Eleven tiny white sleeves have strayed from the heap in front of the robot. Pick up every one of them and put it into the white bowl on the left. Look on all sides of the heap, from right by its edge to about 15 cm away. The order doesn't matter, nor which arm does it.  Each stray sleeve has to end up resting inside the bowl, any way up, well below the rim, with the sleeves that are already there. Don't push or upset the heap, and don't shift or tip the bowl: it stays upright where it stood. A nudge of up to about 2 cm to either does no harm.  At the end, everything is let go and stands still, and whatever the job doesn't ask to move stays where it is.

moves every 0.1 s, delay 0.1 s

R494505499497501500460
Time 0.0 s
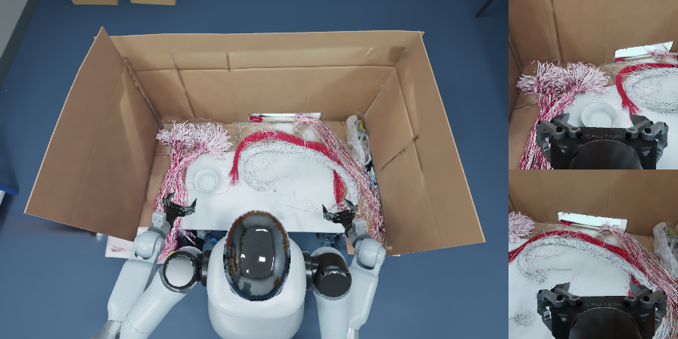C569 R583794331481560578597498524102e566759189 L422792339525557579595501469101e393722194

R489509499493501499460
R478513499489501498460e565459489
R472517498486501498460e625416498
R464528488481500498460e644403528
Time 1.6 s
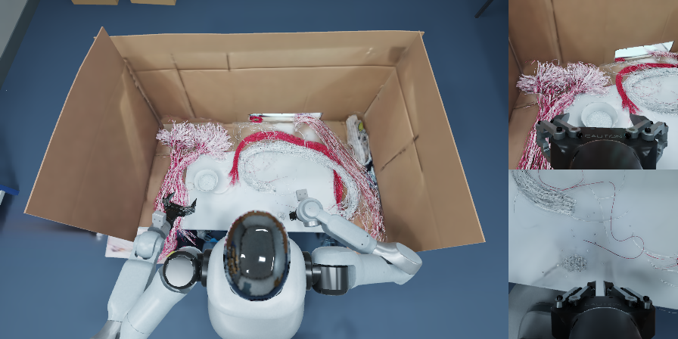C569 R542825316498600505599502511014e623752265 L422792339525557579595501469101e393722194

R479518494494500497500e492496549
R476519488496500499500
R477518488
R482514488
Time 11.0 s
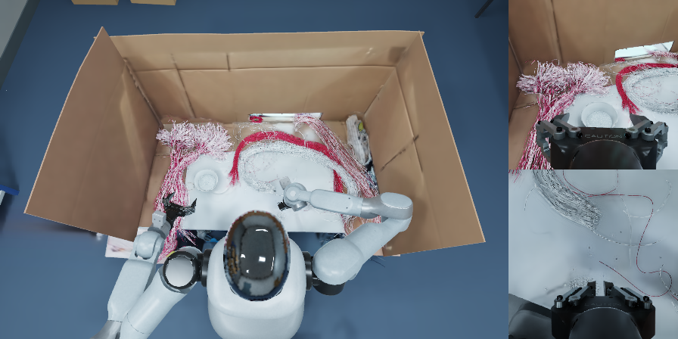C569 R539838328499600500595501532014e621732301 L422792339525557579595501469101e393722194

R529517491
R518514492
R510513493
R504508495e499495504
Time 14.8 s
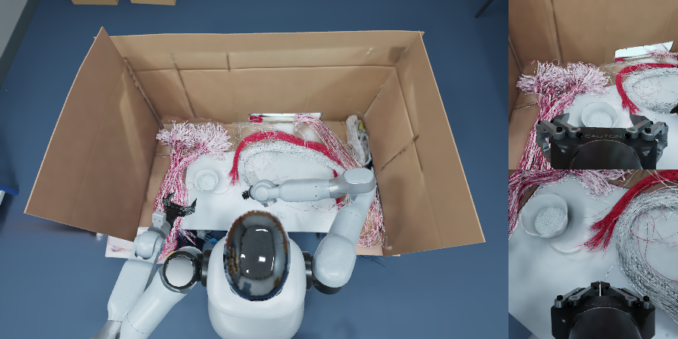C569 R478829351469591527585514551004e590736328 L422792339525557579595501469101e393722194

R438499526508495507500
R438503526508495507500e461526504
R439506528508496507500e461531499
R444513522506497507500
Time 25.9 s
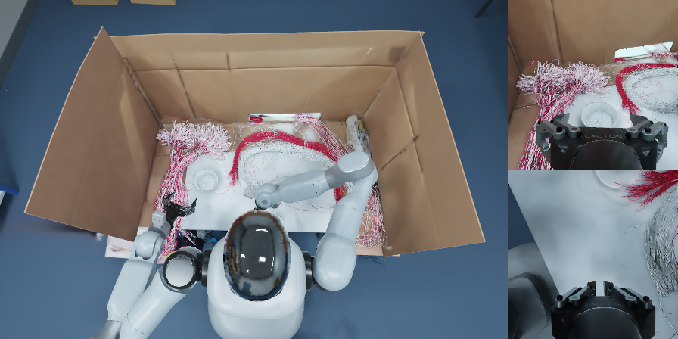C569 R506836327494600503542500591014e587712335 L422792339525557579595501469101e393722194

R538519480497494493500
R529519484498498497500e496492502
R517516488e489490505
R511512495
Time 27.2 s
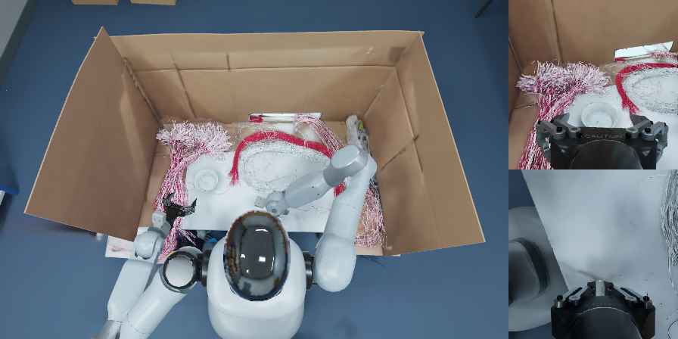C569 R519845320500600500537500593014e581705338 L422792339525557579595501469101e393722194

R501508500e477490508
R503505503
R502504503
R500503501501500500495
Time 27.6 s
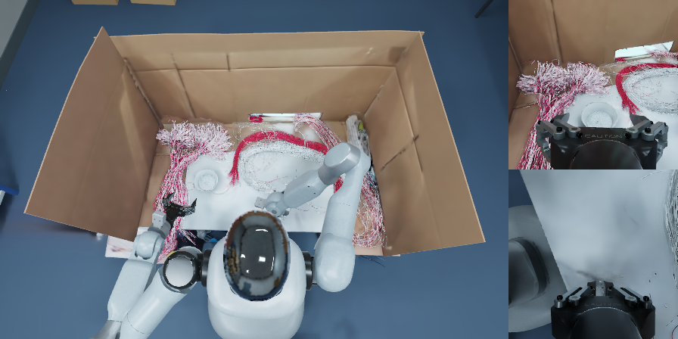C569 R519848320500600500537500593014e576703340 L422792339525557579595501469101e393722194

R500503500501500500495e489496503
R500502499500500500495e490495503
R500502498499499500495
R501502496499500500495
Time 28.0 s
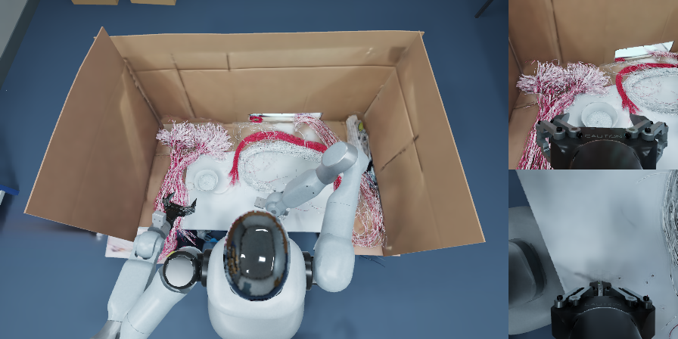C569 R519848321500600500537500593004e574703340 L422792339525557579595501469101e393722194

R502501498
R502501499
R502501499
R502501499499500499508
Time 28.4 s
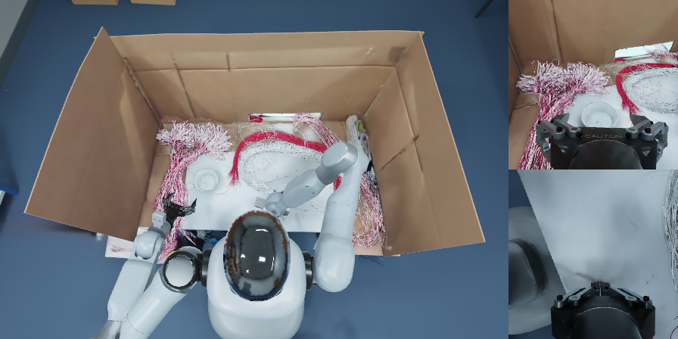C569 R519848321500600501537500593003e574703340 L422792339525557579595501469101e393722194

R502501499
R502501499
R502501499
R502501499
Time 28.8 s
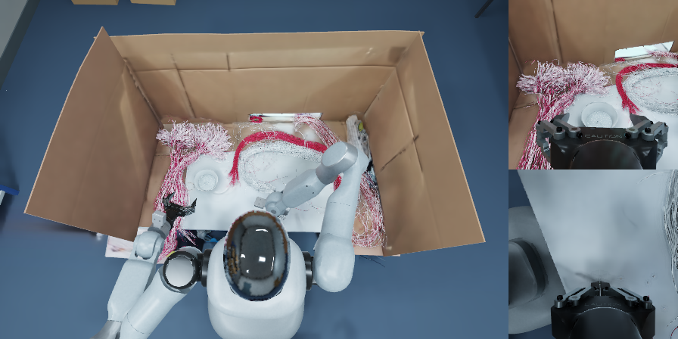C569 R519848321500600500537500593003e574702340 L422792339525557579595501469101e393722194

R502501499
R502501499
R500495500
R497488501
R483479511502502503500
R471474519504504506500
R456473528505507510500
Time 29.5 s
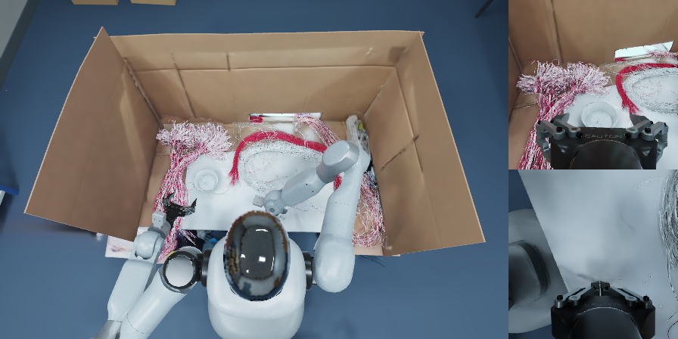C569 R514841323498600501540500591003e575700340 L422792339525557579595501469101e393722194

R446473533506510513500
R440477539507512514500
R439480539506512514500
R437485539506511514500
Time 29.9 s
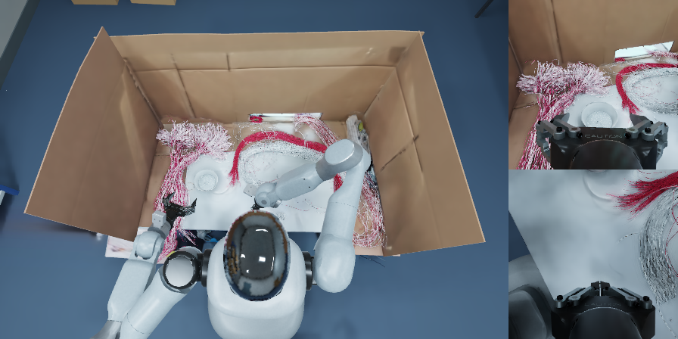C569 R491832336480598510554503584003e574701340 L422792339525557579595501469101e393722194

R437488539506511514500e498536501
R437492539506512514500e497547500
R437494538505513514500
R436497538506512514500
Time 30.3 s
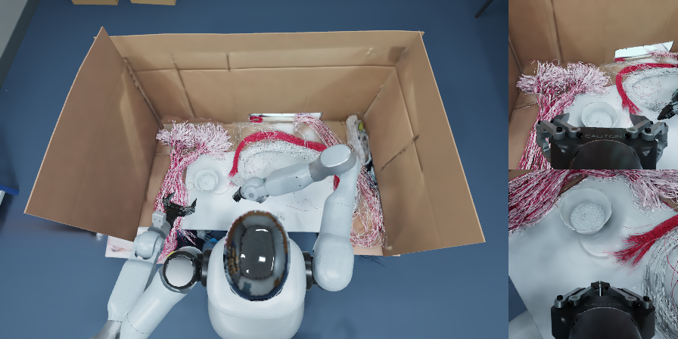C569 R466829351464591522567508574003e571715340 L422792339525557579595501469101e393722194

R437500539506512514500e480554494
R443508537505512513500e480562489
R446513534504512513500
R457517527503507507500
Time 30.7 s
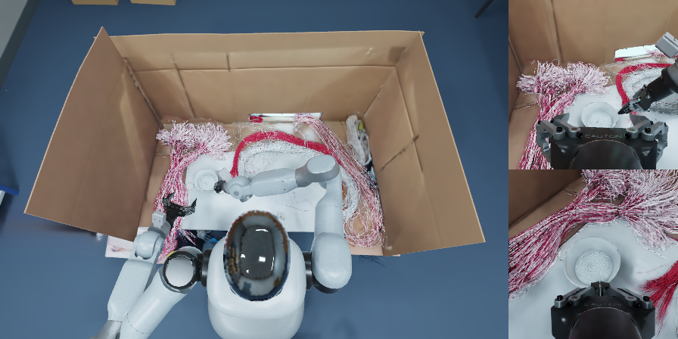C569 R441832365452580535575517564003e561733338 L422792339525557579595501469101e393722194

R468520522501503502500e472534489
R482516517e485530487
R492514509
R496506506
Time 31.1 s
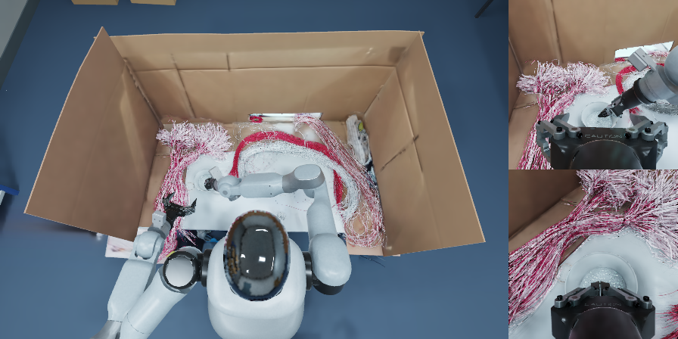C569 R432839370452579537576518562003e553744334 L422792339525557579595501469101e393722194

R497500504
R499498502
R498498501
R498498501
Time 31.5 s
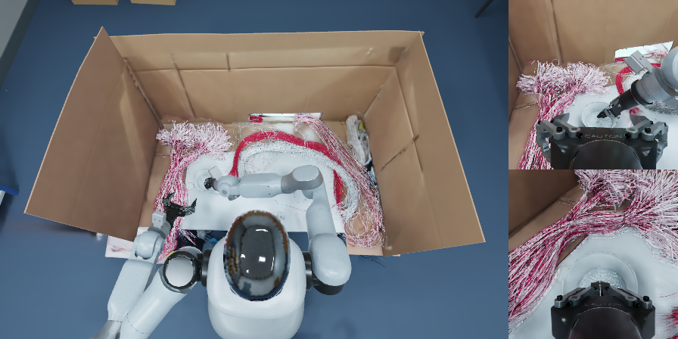C569 R432840371452579537577518562003e552745334 L422792339525557579595501469101e393722194

R499498501
R499498501
hold
R500499501500500500514
R500499501500500500511
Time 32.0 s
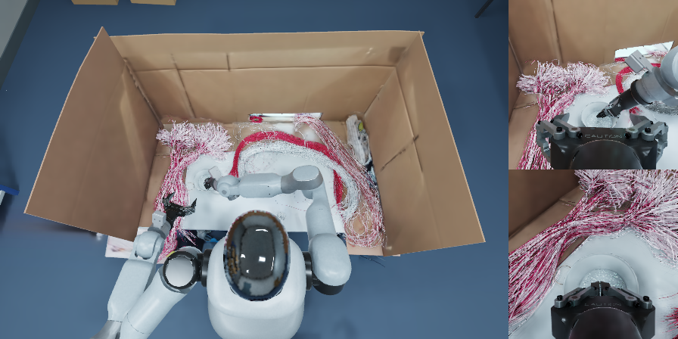C569 R432840371452579537577518562006e552745334 L422792339525557579595501469101e393722194

R504492499500500500507
R507486498e515506496
R521481492499501499500e529507494
R533480484496502499500
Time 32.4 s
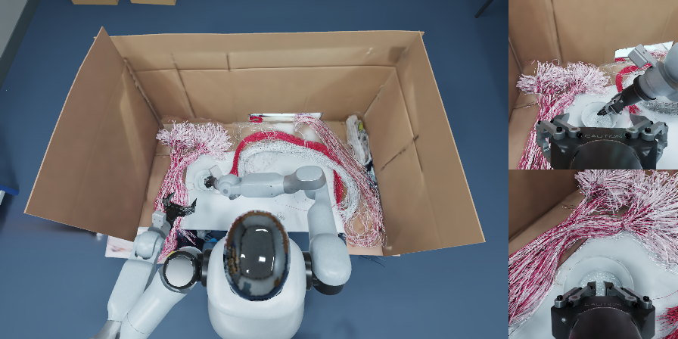C569 R436835371453580538578517561014e558745333 L422792339525557579595501469101e393722194

R547481477493503496500
R556482476492505493500
R560488474491506493500e545502485
R560492473491506493500e544505481
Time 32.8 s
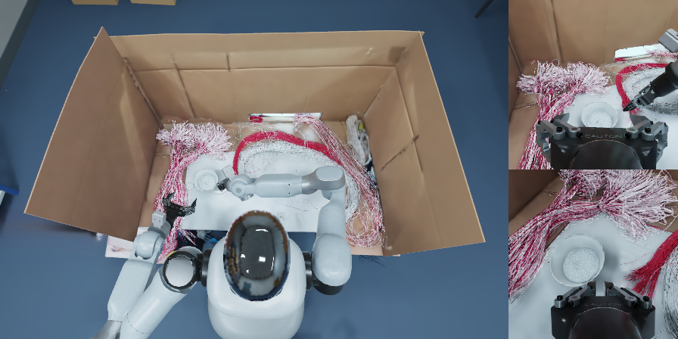C569 R460829362464587532583515553014e575743331 L422792339525557579595501469101e393722194

R561498471490507493500
R560499472490506493500
R562502474490506492500
R562503476491507492500
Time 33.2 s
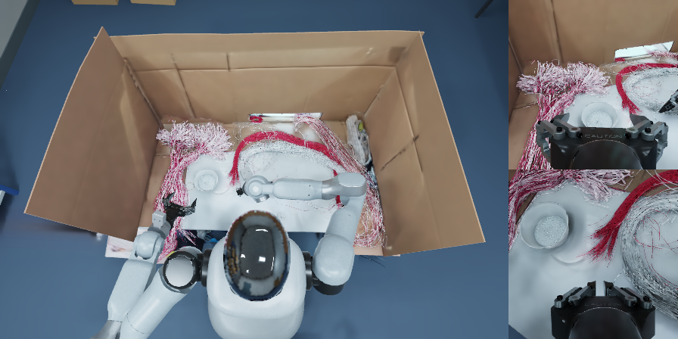C569 R486830351477595521590512541014e592741323 L422792339525557579595501469101e393722194

R562505475491507492500
R563508474491506492500
R562511475491506492500
R562513475490507492500
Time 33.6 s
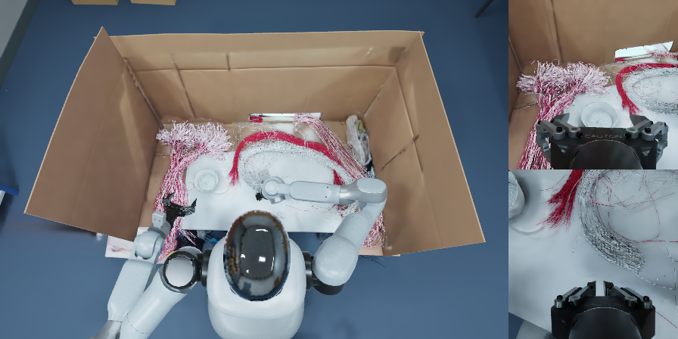C569 R512833341490599510595506530014e606737316 L422792339525557579595501469101e393722194

R555515478491506492500
R548517481493505493500
R536518485495503496500
R530519487497501498500
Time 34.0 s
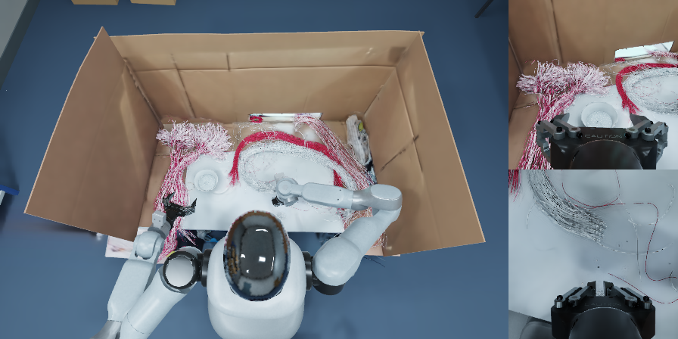C569 R532839334500600500597500523014e614733309 L422792339525557579595501469101e393722194

R519516492
R511513494e503493500
R504507497e500493504
R503502500
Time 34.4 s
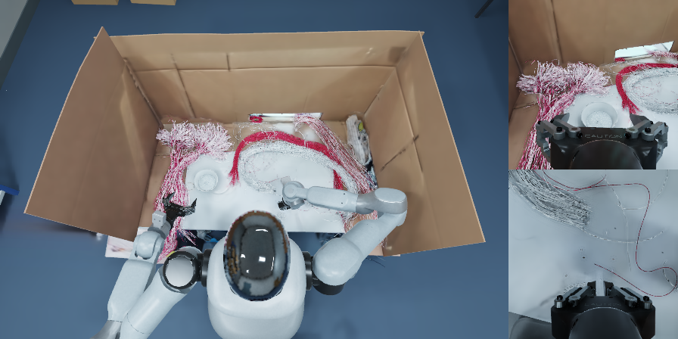C569 R537844332500600499597500523014e616733307 L422792339525557579595501469101e393722194

hold
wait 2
R500504500
R499507500
R500508499
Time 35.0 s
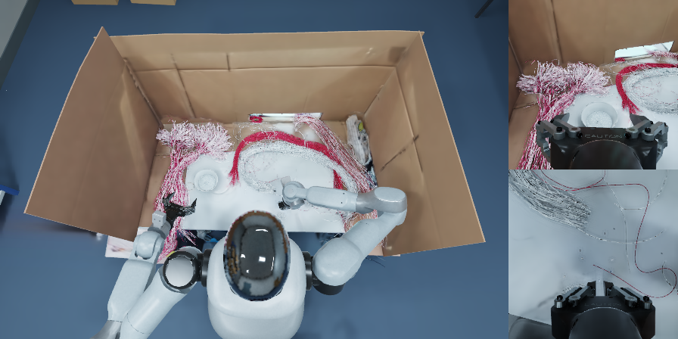C569 R537845332500600500597500523014e616732307 L422792339525557579595501469101e393722194

R500509498
R501507499e497494507
R501505498e497492508
R502502501500500500495
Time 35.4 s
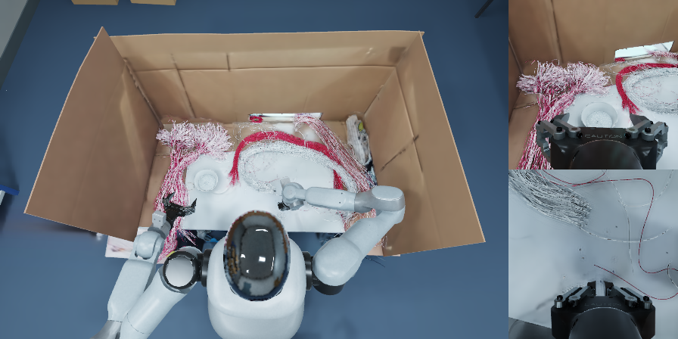C569 R537848332500600499597500523014e615732309 L422792339525557579595501469101e393722194

R501502500500500500495
R501501500500500500495
R501501499500501500495
R501501499500501500495
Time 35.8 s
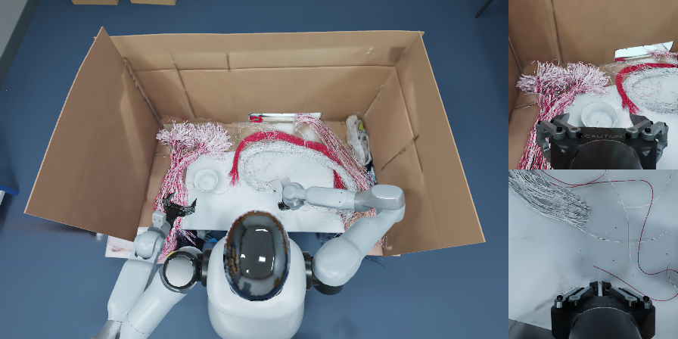C569 R537848332500600500597500523004e615731309 L422792339525557579595501469101e393722194

Re499497503
Re499497503
hold
R498495500500500499508
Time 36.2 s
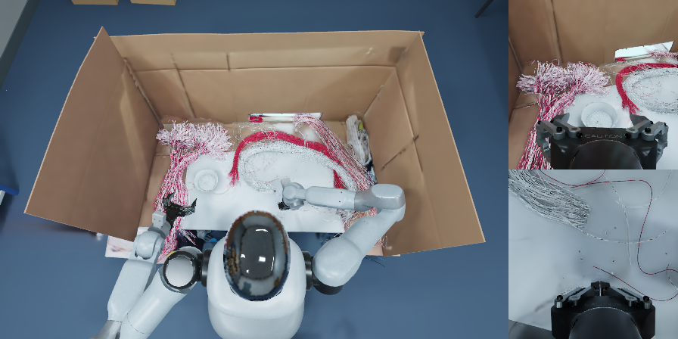C569 R537848332500600500597500523003e614730310 L422792339525557579595501469101e393722194

R496489501
R481481507502498502500
R472475513504497504500
R456474519507495506500
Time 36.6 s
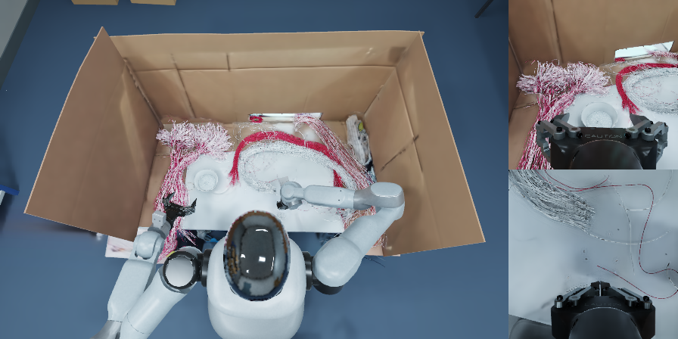C569 R532842333499600501597501525003e612730313 L422792339525557579595501469101e393722194

R446475523509494508500
R438477524510493509500
R437480525510493509500
R435484525510493509500
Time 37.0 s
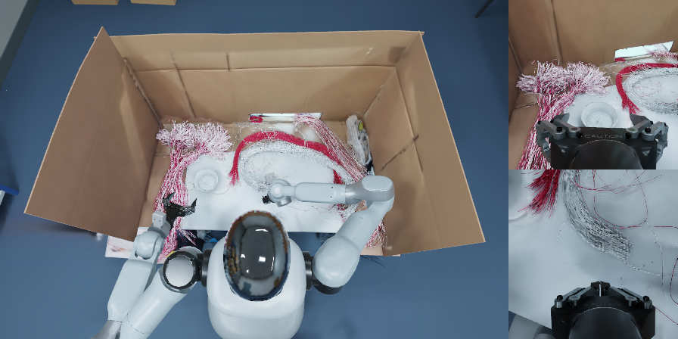C569 R508834342487598513593508535003e604732320 L422792339525557579595501469101e393722194

R437487526510493509500
R436491525510493509500
R436493525510494508500e466522512
R436496524509493508500e465524509
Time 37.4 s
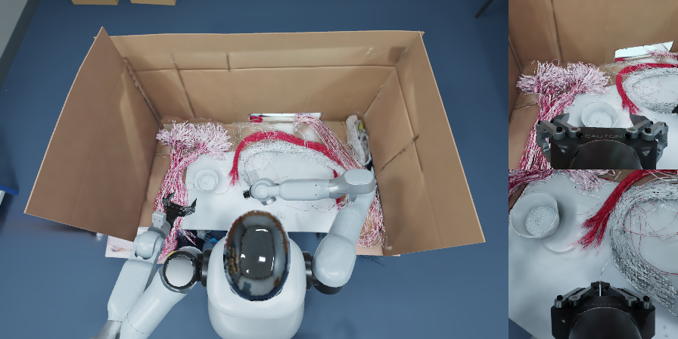C569 R481829352473593526588513546003e590737327 L422792339525557579595501469101e393722194

R436498523509493509500
R438502525509494509500
R437505525509494508500
R443511523508494507500e461523500
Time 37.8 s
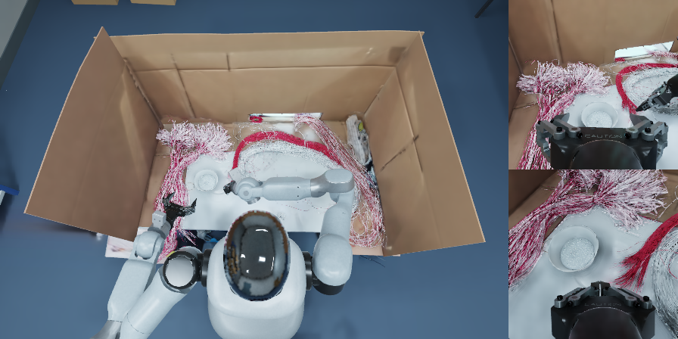C569 R454829361458584534580517557003e575745329 L422792339525557579595501469101e393722194

R447515522508494506500e463526495
R460520517504498503500
R469520513
R482517510
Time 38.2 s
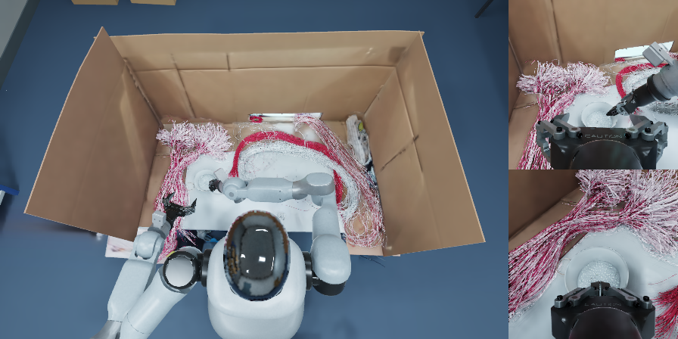C569 R436836368451579537576518562003e561753328 L422792339525557579595501469101e393722194

R492515506
R498508504e496507495
R498501501e499506496
R498498500
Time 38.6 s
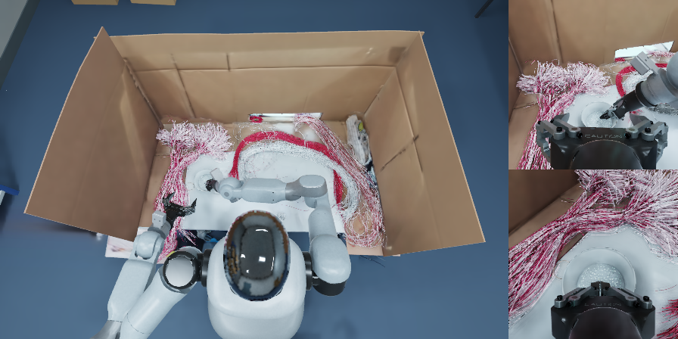C569 R434840369452579537577518562003e557755327 L422792339525557579595501469101e393722194

R499498502
R499498502
R499498501
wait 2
R500499501500500500514
R500499500500500500511
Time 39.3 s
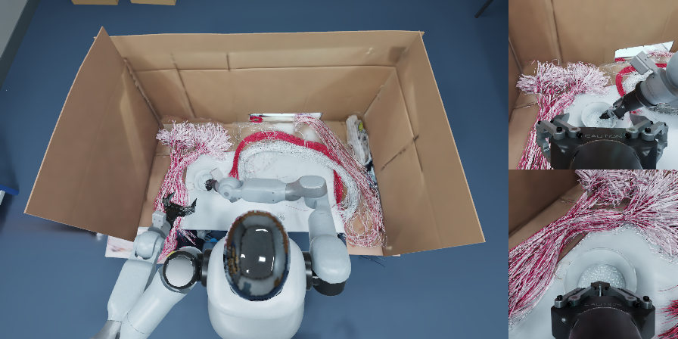C569 R434840369452579538577517562007e557755327 L422792339525557579595501469101e393722194

R503493499500500500507
R507487498
R522480494498502500500
R534477489497504499500
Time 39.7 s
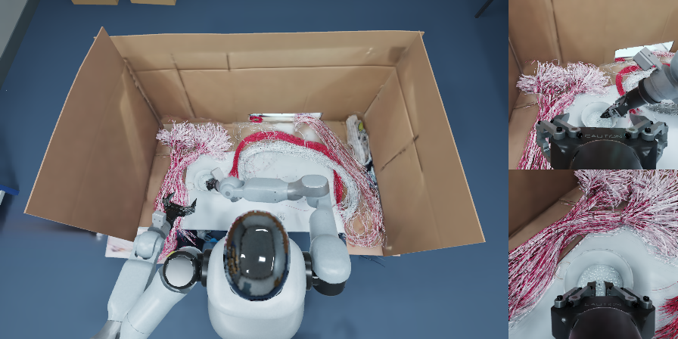C569 R438835368453580537578518560014e562755327 L422792339525557579595501469101e393722194

R548479484493509497500e540503488
R555482479490514496500e539507483
R560489477488516496500
R560493476488516496500
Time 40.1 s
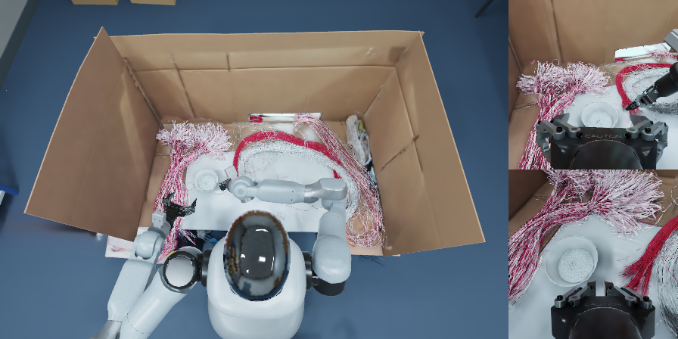C569 R462829361466588534589519542014e578754322 L422792339525557579595501469101e393722194

R562496479489516496500
R562499478489516496500
R563502478488516495500e534502475
R562504478488516495500e533500475
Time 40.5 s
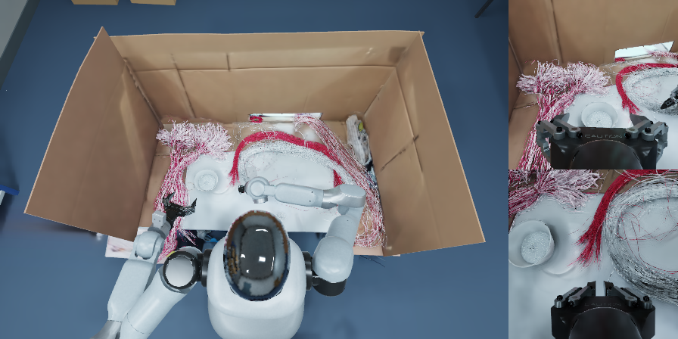C569 R490829353480595525597516516014e593753314 L422792339525557579595501469101e393722194

R562506479488517495500
R564508480489516494500
R563511480489516494500
R562513480489516495500
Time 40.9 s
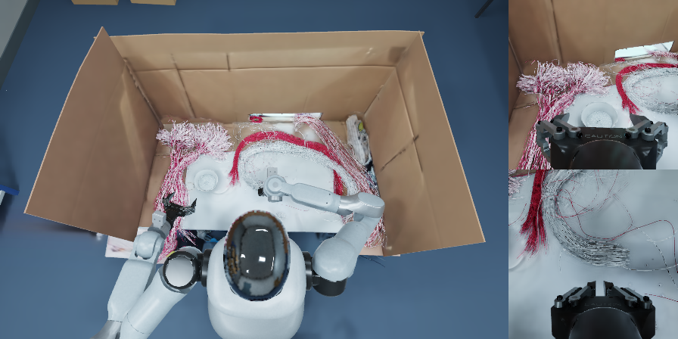C569 R516833345493599512599508490014e606751305 L422792339525557579595501469101e393722194

R555515483490515495500
R550517485491514495500e520484487
R537518488494508498500e517484490
R531517493498503498500
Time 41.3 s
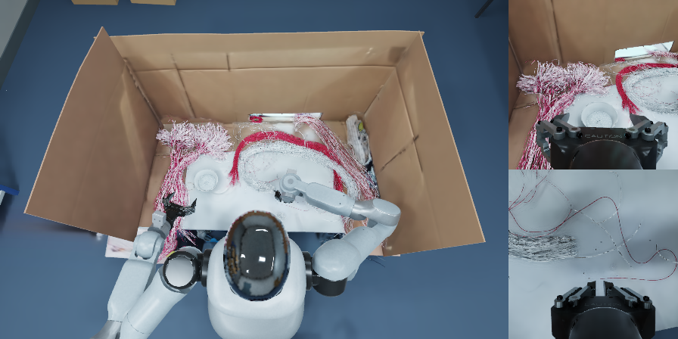C569 R536839339499600500596501471014e615746298 L422792339525557579595501469101e393722194

R518515494
R510513494
R504508496
R503504498e502496501
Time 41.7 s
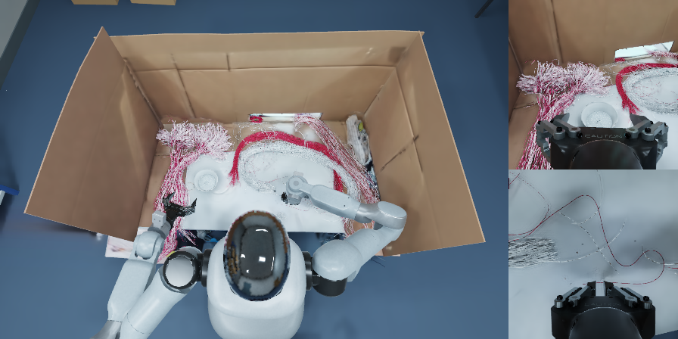C569 R541844338500600500596500471014e618744296 L422792339525557579595501469101e393722194

Re501496502
hold
hold
hold
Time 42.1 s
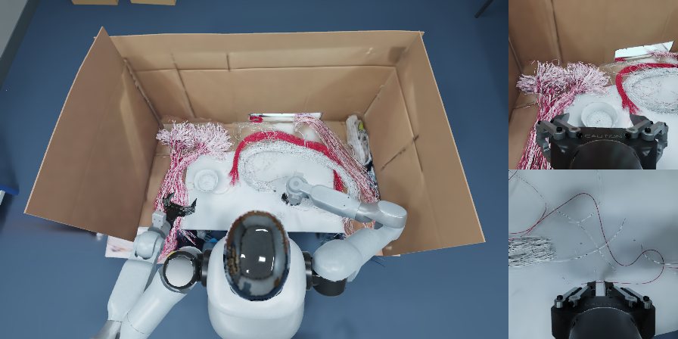C569 R541844338500600500596500471014e618744296 L422792339525557579595501469101e393722194

R501503499
R500506499
R500508499
R499508498
R499506498
R499505499e500495505
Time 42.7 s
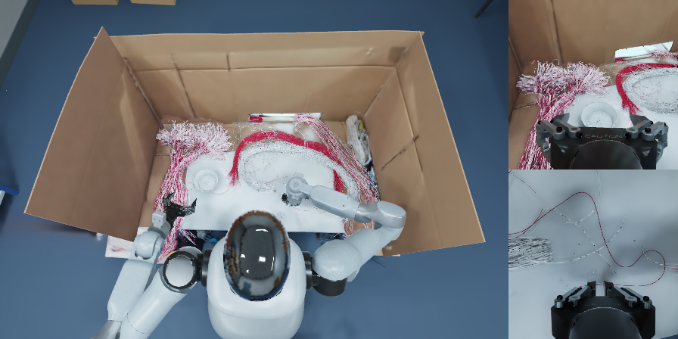C569 R542847338501600500596499471014e617744297 L422792339525557579595501469101e393722194

R499504499500499501495e500493506
R500502501500499500495
R501501499500500500495
R500501499500500500495
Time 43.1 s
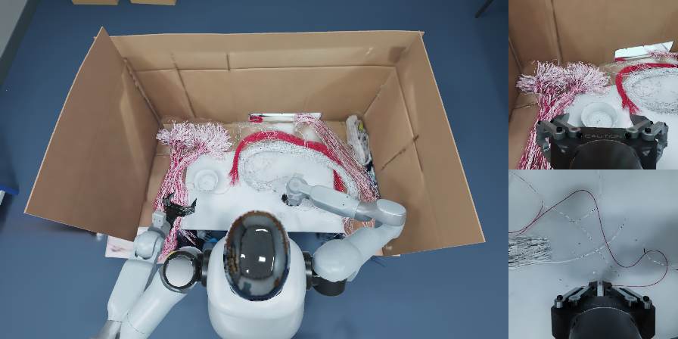C569 R541848338500600500596500471008e618743298 L422792339525557579595501469101e393722194

R500501499500500500495
hold
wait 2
R497494500500500500508
R494488501
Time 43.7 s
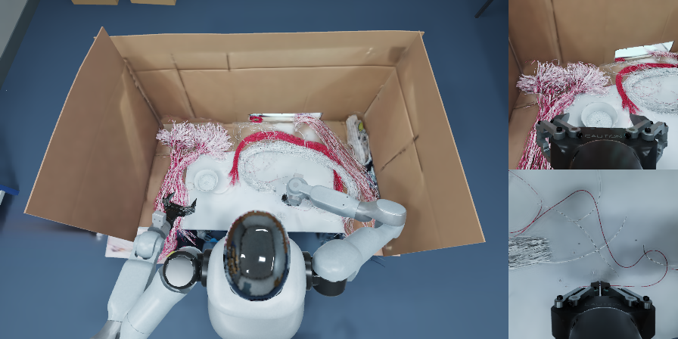C569 R541848337500600499596500471004e617743298 L422792339525557579595501469101e393722194

R480480507502497501500
R469475512505494502500
R452473517508489505500
R442475520511485506500
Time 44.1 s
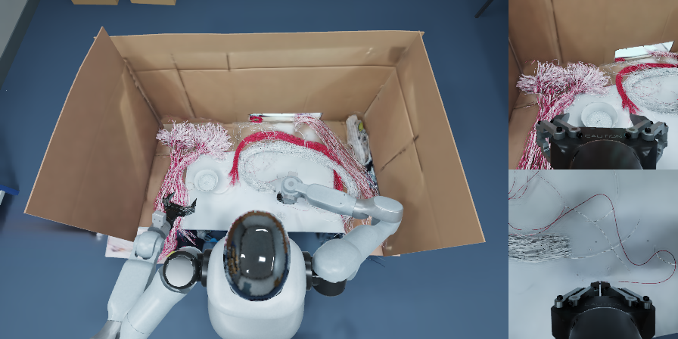C569 R530840341498600505598503479004e613744303 L422792339525557579595501469101e393722194

R434478521512483506500
R433481519511483506500
R433485519511483506500
R434488521512484505500
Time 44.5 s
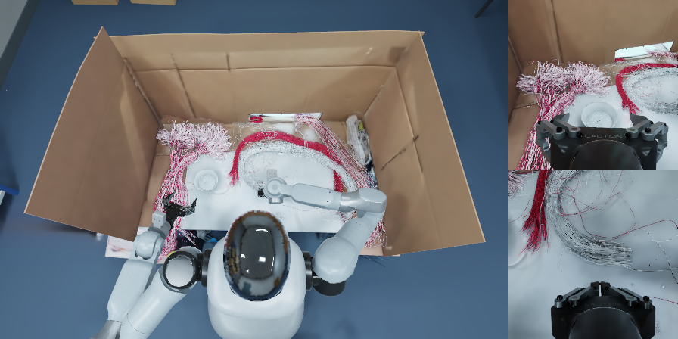C569 R502832349485597520599514505004e601747313 L422792339525557579595501469101e393722194

R434492520512484505500
R434493520511483506500
R435497521511484505500
R435498523511485505500e460516510
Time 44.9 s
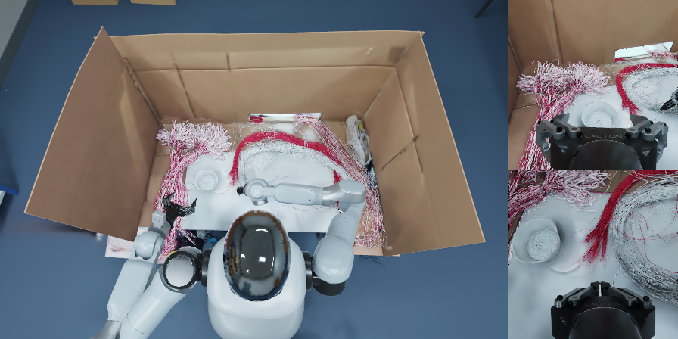C569 R473829357470590531593519532004e585751321 L422792339525557579595501469101e393722194

R435502521511484505500e460516507
R436506520511485505500
R440511519510486504500
R444515519509487504500
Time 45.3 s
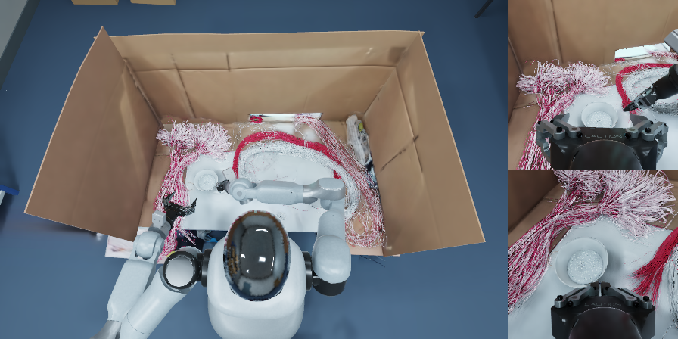C569 R445830363455581536580520556004e569755325 L422792339525557579595501469101e393722194

R458519518505493501500
R470523515
R482519511e476509496
R493517506e487509494
